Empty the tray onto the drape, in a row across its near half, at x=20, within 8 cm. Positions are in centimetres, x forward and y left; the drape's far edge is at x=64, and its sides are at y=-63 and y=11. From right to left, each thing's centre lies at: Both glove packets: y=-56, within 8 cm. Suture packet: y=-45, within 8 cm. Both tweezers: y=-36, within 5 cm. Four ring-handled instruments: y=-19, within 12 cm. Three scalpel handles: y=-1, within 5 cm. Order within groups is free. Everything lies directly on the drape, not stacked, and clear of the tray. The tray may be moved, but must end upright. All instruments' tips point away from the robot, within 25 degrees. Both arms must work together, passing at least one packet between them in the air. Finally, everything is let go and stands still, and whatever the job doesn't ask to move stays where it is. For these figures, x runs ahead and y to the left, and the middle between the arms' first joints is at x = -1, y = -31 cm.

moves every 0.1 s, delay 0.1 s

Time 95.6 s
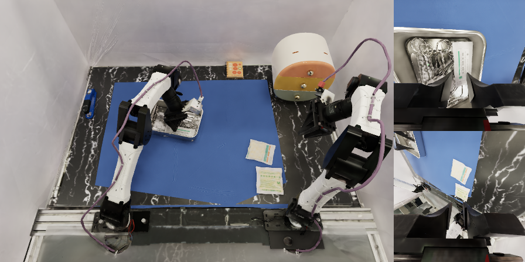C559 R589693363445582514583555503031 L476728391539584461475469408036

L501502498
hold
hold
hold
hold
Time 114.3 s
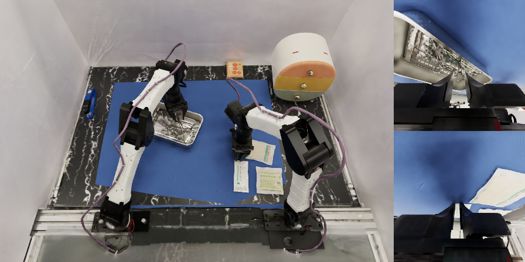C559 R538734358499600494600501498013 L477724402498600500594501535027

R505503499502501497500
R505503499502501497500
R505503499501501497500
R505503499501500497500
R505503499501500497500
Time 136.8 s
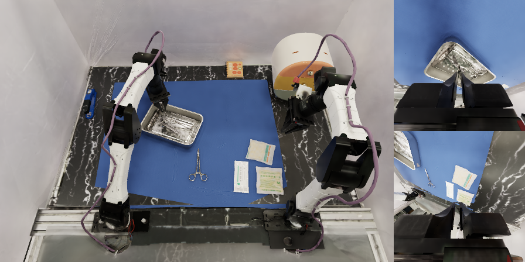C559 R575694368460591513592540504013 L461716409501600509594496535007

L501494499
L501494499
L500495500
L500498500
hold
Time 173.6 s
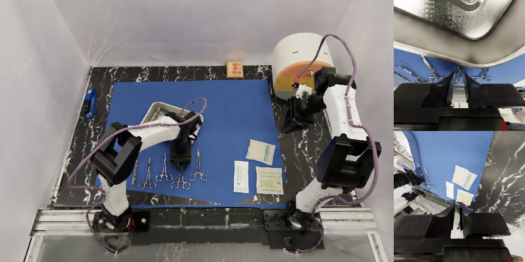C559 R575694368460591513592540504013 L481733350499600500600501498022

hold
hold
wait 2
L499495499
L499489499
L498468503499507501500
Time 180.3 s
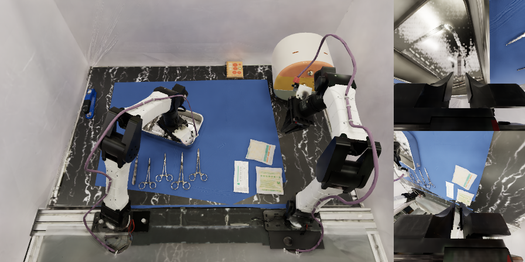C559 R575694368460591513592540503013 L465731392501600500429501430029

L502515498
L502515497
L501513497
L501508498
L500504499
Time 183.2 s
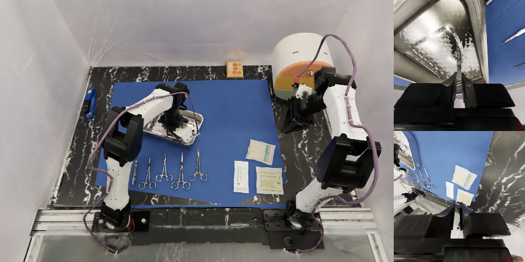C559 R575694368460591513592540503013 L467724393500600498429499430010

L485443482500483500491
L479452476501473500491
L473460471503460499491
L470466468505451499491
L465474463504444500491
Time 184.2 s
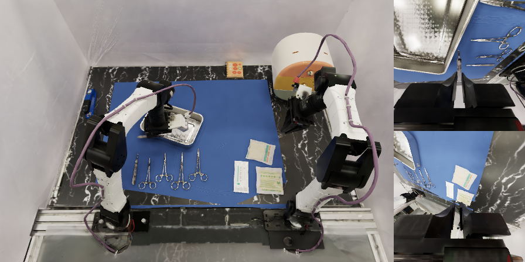C559 R575694368460591513592540503013 L449715372498600493518493402010

L469484471508439500491
L470487471508439500491
L471495472508439500491
L471501473508439501491
L472511474508440501491
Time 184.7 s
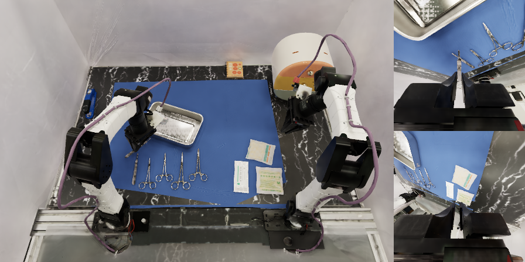C559 R575694368460591513592540503013 L437716359499600493579496438010

L472518476509440502491
L478524484509450502491
L483527493510460502491
L490522506511475502491
L494518513511485501491
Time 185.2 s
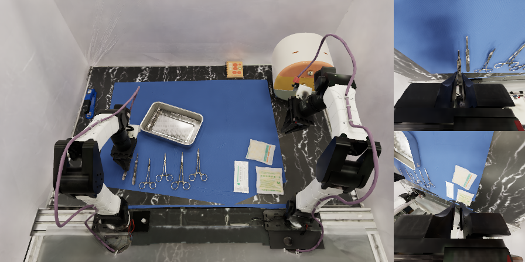C559 R575694368460591513592540503013 L428729347500600491600499490010

L496509517511492501491
L496506516509495501491
L496503512507496501491
L495502510506497501491
L495499508505497501514
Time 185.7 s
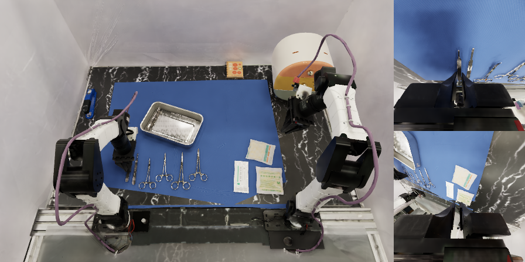C559 R575694368460591513592540503013 L428733349500600496600500495010

L495497508505498501512
L495497507505498501511
L495496506504498501500
L495495506504498501500
L495495506504498501500
L495495506504498501500
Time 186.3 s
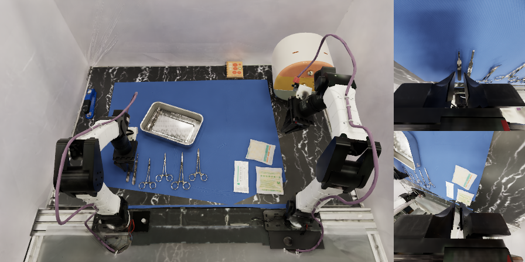C559 R575694368460591513592540503013 L428734349501600497600499496021

L496495506504499502500
L497495505504499502500
L498496504503500502500
L498497502
hold
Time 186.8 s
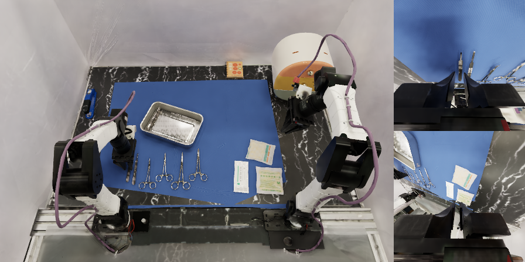C559 R575694368460591513592540503013 L428733351501600501600499497021

hold
hold
hold
hold
hold
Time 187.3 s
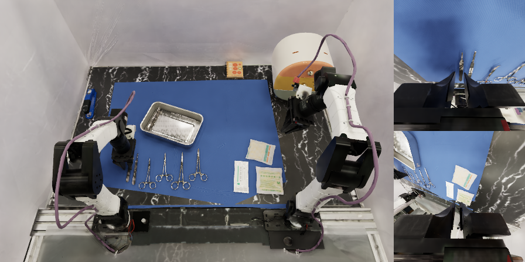C559 R575694368460591513592540503013 L427733351500600501600500497021

hold
L501494499
L501488500
L508471508500495499500
L516455517501491499500
L534451538502479498490
L551457548501470496490
L563470553498461494490
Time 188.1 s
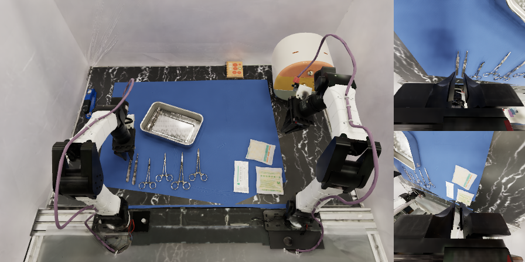C559 R575694368460591513592540503013 L434719362500600507599500510011

L568482553495456493500
L570489554496453493500
L571491557498451493500
L571494559500450493500
L571496560500450493500
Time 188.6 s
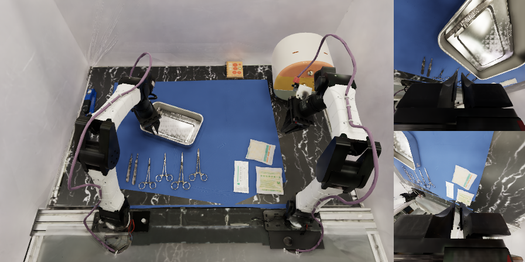C559 R575694368460591513592540503013 L460714386502600509583493556007

L569498561500450494500
L567500560500450494500
L548514542498461496500
L528527524497472498500
L508533507495484500500
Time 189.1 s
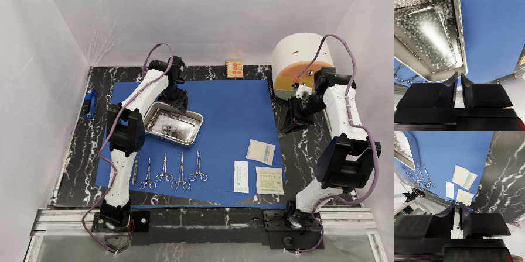C559 R575694368460591513592540503013 L484716406505599513547487587007

L502530505497491501500
L499524503499495501500
L499519502499497501500
L499515502
L500509503
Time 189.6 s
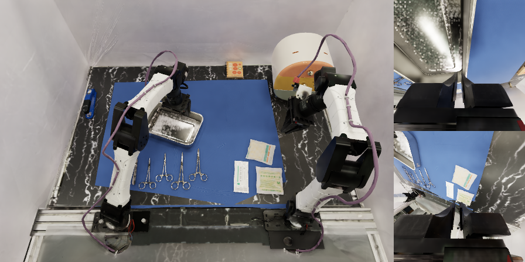C559 R575694368460591513592540503013 L485722406504599510540489591007

L499509502
L499509501
L499509501
L499508500
L499506499
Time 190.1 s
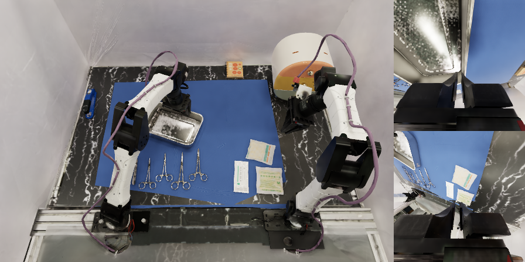C559 R575694368460591513592540503013 L485723407503599511539489591007

L499503499
hold
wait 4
L500503500
L501508500
L501516500
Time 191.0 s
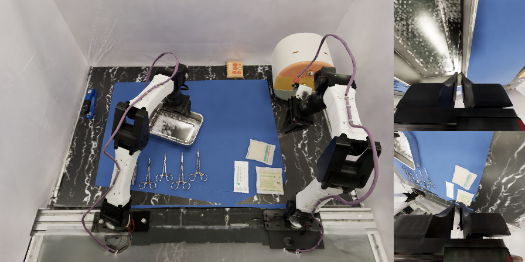C559 R575694368460591513592540503013 L485725407503599510540490591007

L502521502
L503517503
L503512505
L503508504
L502507503
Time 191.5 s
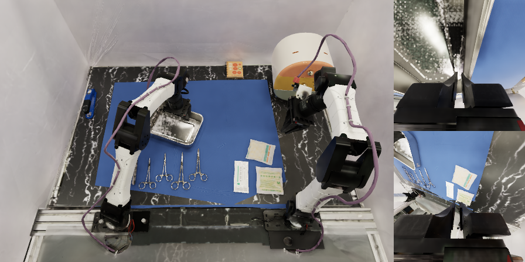C559 R575694368460591513592540503013 L485731407503599510539490591007

L502505501
L502504501
L501503501
L501503501
L501503501
L501503501
L502503501
L501502501
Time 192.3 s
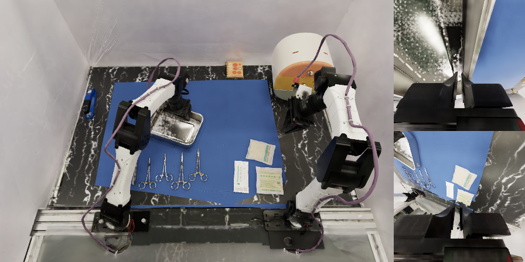C559 R575694368460591513592540503013 L485732407503599510539490591007

hold
hold
hold
hold
hold
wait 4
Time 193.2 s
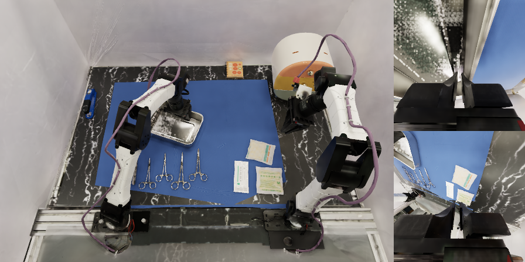C559 R575694368460591513592540503013 L485732407503599510539489591007

hold
hold
L500501500
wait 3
L499507497499500501500
L498509494498500501500
L497510491496500501500
L495509488495500502500
L495508485494500502500
L494507481493500503500
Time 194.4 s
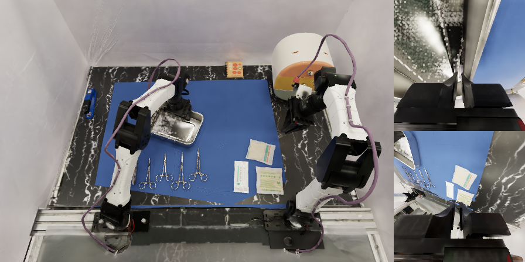C559 R575694368460591513592540503013 L485733407503599511539489591007

L492506479491500503500
L491505476490500504500
L490504474491500504500
L490504471491500504500
L489503471491500504500
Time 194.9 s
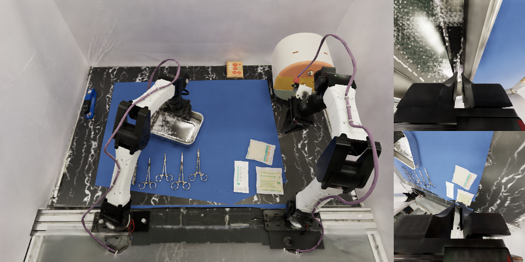C559 R575694368460591513592540503013 L485732407503599511539488592007

L488503471490500504500
L488503472491501504500
L488502473491501504500
L489502474491501503500
L491502477492501503500
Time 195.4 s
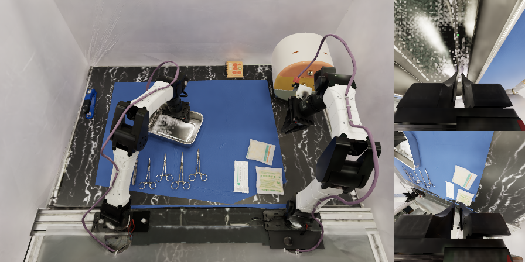C559 R575694368460591513592540503013 L484732404503599510538490592007

L491502478492501503500
L492502478492502503500
L500500500500500500500
L500500500
hold
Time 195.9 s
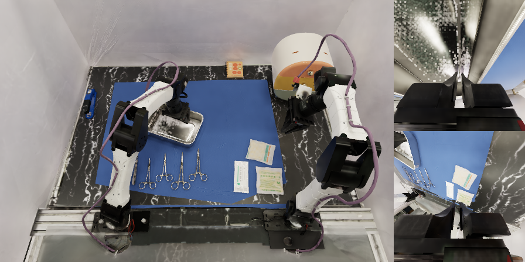C559 R575694368460591513592540503013 L483732404503599510538490592007

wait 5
L500496500
L500492500
L496490502498500501509
L492489503496501502509
L489487505495501503517
L488486509495502503511
L488489507497501502507
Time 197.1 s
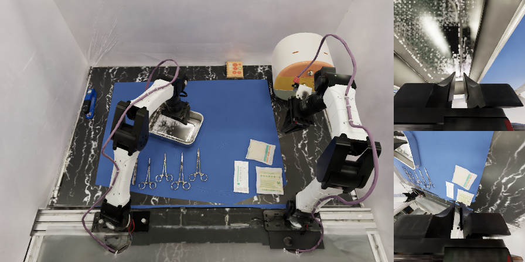C559 R575694368460591513592540503013 L482731404501600505539495592025

L491491505
L494493502
L498492504
L499492506
L499492507
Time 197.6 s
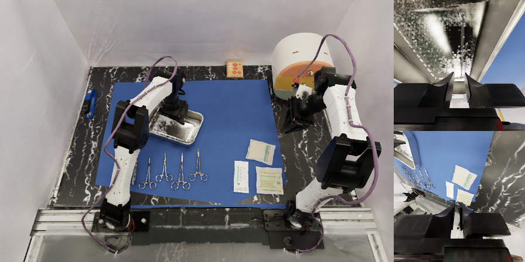C559 R575694368460591513592540503013 L480730403499600502539499592026

L499493507
L499496505
L498499503
hold
hold
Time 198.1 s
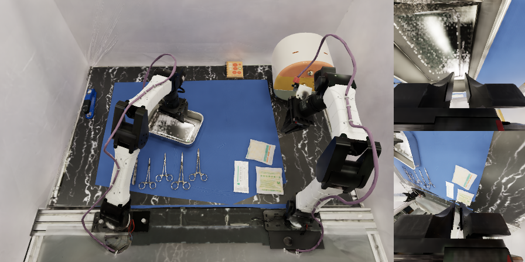C559 R575694368460591513592540503013 L480729405499600504539497592026

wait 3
L501500503501501500500
L500500505
L500504506501501499495
L500508505501501499495
L500511503
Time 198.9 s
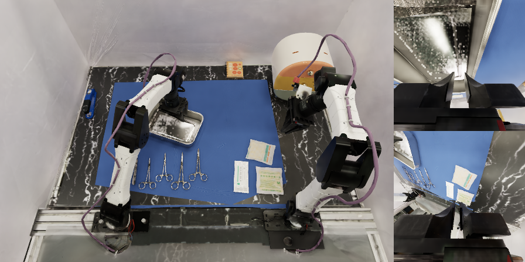C559 R575694368460591513592540503013 L480729406499600504540496591021

L501513503
L501515501
L501517500
L500516499
L500513499
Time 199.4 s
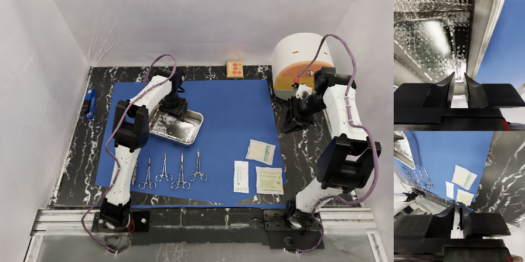C559 R575694368460591513592540503013 L480732407500600505541496591021

L501510499
L500509498
L500509498
L501507499
L501505499
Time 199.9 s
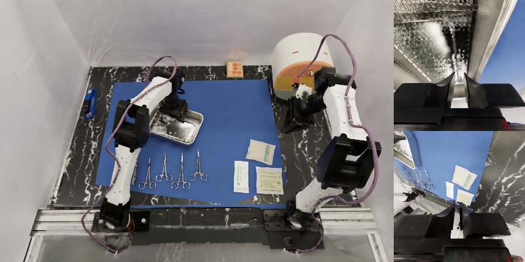C559 R575694368460591513592540503013 L480733407500600504541496591021

L501505499
L501505499
L501505499498500501500
L501505499497500501500
L501505500497500501479
L501505499497500501479
L501505500498500501488
L500505500498500501491
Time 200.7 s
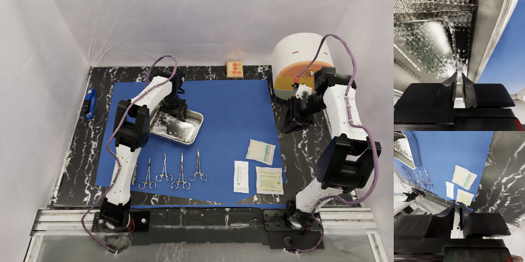C559 R575694368460591513592540503013 L480733407500600503541497591010

L500504500498500501491
L500504499499500501491
L500504499
L500504500
L500504499
L500504499
L500500500
L500495499
L500486499
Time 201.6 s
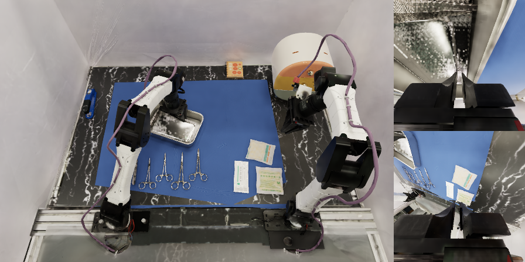C559 R575694368460591513592540503013 L480733407499600502541498591010

L500477499
L501456500503500499491
L501435499505500498491
L497428495505501498491
L494426490505503498491
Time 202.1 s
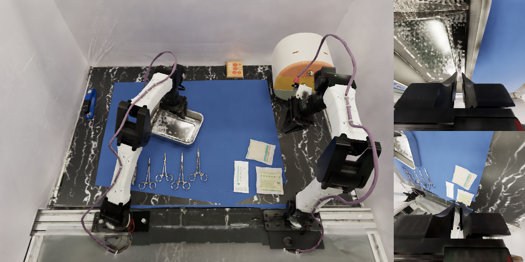C559 R575694368460591513592540503013 L480726409500600504541497591010

L481440476502510499491
L470449464500516500491
L453458450501525500491
L443465440501533500491
L439472436503539499491
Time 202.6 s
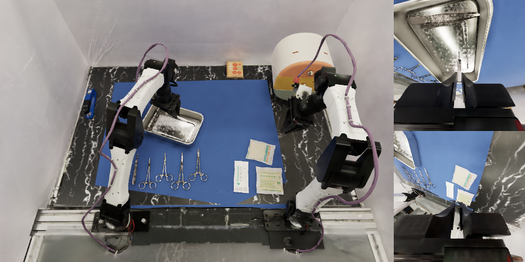C559 R575694368460591513592540503013 L468717395497600497556504583010

L441475442506542497491
L442480445507544497491
L442484445506545497491
L442491445506545497491
L442497445506545498491
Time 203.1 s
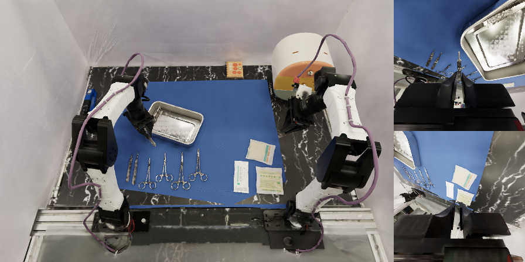C559 R575694368460591513592540503013 L443714372498600495587504550010

L444511447506544498491
L446521449506543499491
L456531462507537499491
L465535475508531499491
L479529494509523500491
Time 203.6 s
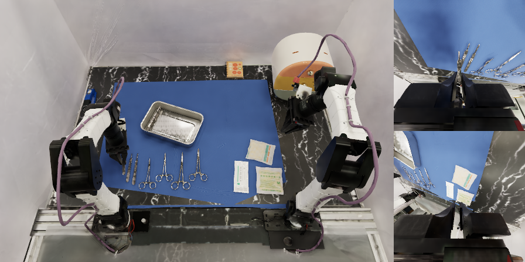C559 R575694368460591513592540503013 L423725349500600492599501511010

L489522505510515500491
L496512512510509500491
L499509510508505500491
L500506506505503500491
L501505503504502500491
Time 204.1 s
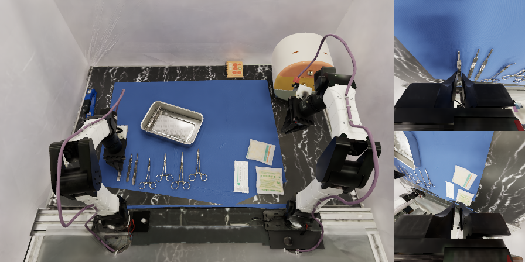C559 R575694368460591513592540503013 L420732350499600498600501498010

L501502501503501499514
L501500501503501499512
L502498501503501499511
L502498500
L502497499
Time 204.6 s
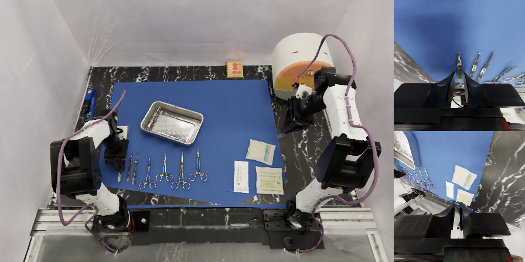C559 R575694368460591513592540503013 L420733351499600499600501498021

L502497499
L502497499
L501496501
L501496501
L501497502
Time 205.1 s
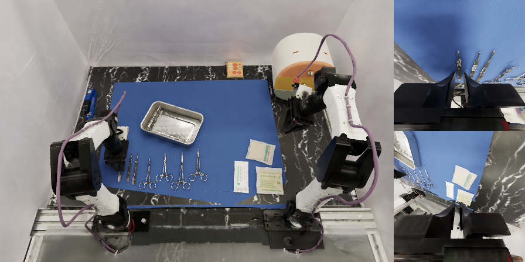C559 R575694368460591513592540503013 L420733350499600500600501497021

L501499501
hold
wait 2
L501494500
L501488500
L505472509499502500500
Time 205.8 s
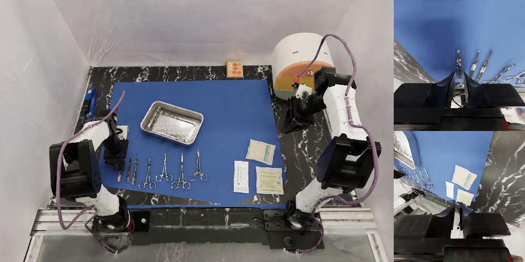C559 R575694368460591513592540503013 L420732351499600501600501497021

L510457519500504500500
L522452544500508500500
L533457560499512500500
L542470567496514500495
L544481566494514500495
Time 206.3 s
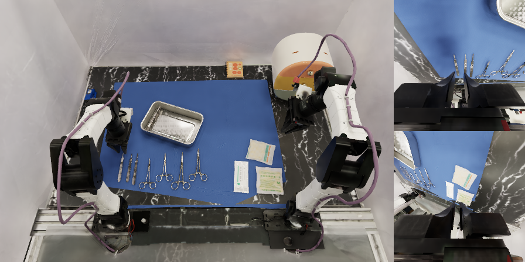C559 R575694368460591513592540503013 L428718369500600507599501484020

L544487566495513500500
L543489568497514500500
L543494568498515501500
L542498565497516501500
L530513540494512501500
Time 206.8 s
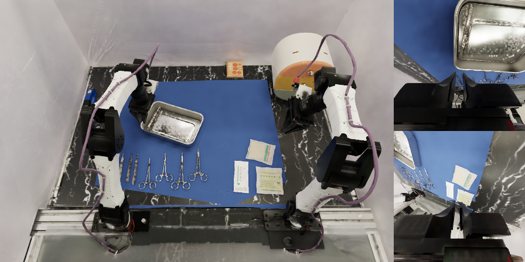C559 R575694368460591513592540503013 L446715400501600509594502466016

L518525517491508502500
L506530492489504502500
L504525491492503502500
L504515497497502501500
L504511498
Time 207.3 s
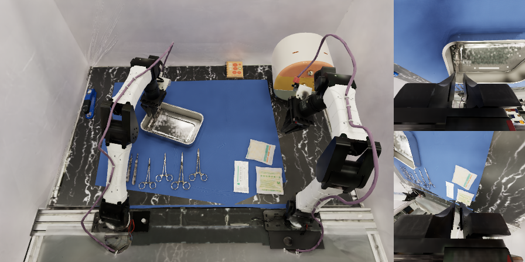C559 R575694368460591513592540503013 L450723404500600502592500460016

L503508500
L503507500
L503506500
L504506499
L503506499
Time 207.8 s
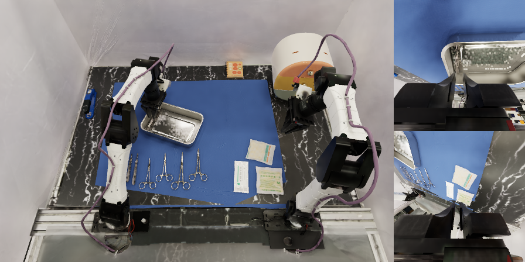C559 R575694368460591513592540503013 L450723404500600502592500460016

L502505499
L502505499
L502503499
hold
hold
hold
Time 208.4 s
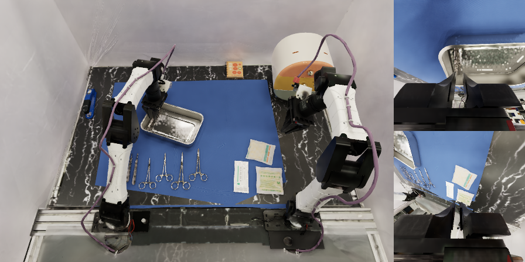C559 R575694368460591513592540503013 L451725404500600501591500459016

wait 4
L499503503500498500500
L499507505500496500500
L499514506500496500500
L499518507501496500500
L500516507502496500500
L500513505502496500500
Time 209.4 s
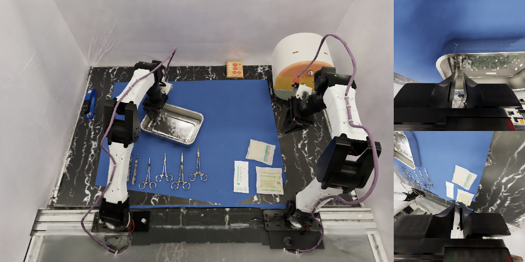C559 R575694368460591513592540503013 L451730405500600499592500460016

L500510504502496500500
L499508504501497500500
L499506503501497500500
L499503503501497500500
L499503503501497500500
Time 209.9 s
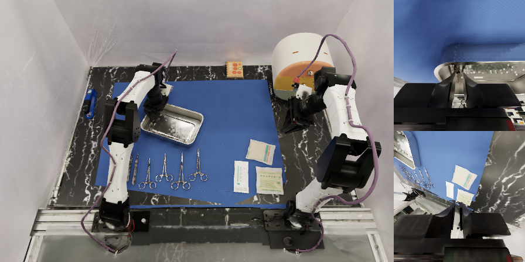C559 R575694368460591513592540503013 L451732405500600500592500460016

L499503503501497500500
L499503503501497500500
L499503503
L500503502
L500503502
L500503502
